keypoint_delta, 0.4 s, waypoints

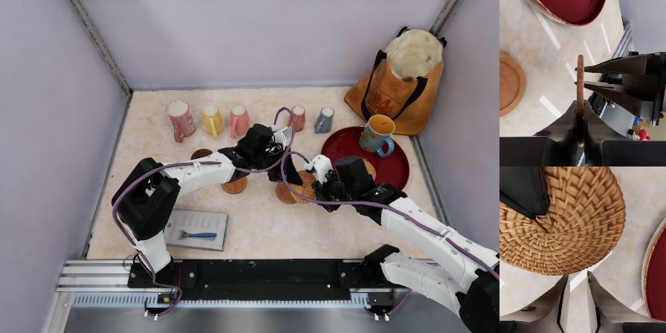R 183 773 317, -46 77 44, 70 1 71, 19. L 118 723 353, 88 47 5, 45 -81 -37, 6. Camera 855, -3 87 49, 100 4 0

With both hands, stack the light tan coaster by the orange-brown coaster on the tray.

R553499536482492483466491485 L560502507499498523504490515
